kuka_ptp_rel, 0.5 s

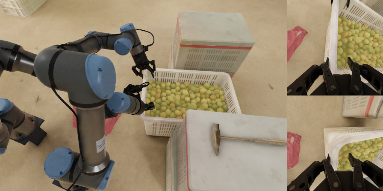R joints -81 -116 -90 -78 65 -6, 626 -224 286, -4 -47 -88, 52 -76 39, 57. L joints -152 -117 -100 -27 111 -84, 432 -337 290, 54 -7 -84, 52 -76 39, 57. Camera 42 -585 1073, 48 32 -82, 56 -83 0

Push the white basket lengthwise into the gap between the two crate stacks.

R: PTP_REL {A1 -0.19, A2 -0.13, A3 0.17, A4 0.05, A5 -0.04, A6 -0.19}
R: GRIP(56.4)
L: PTP_REL {A1 -0.01, A2 -0.24, A3 0.32, A4 -0.08, A5 0.01, A6 -0.01}
L: GRIP(56.2)
